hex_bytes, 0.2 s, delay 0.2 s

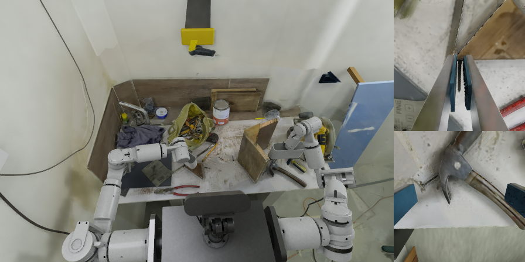R 437 1111 537, 0 100 -2, 100 0 5, 94. L -83 1149 557, 4 99 13, 77 5 -64, 6. Camera 1203, -1 83 56, 100 2 0

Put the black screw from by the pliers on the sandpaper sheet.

8008008008008008000005BE70581E7AC75E8E0FFF
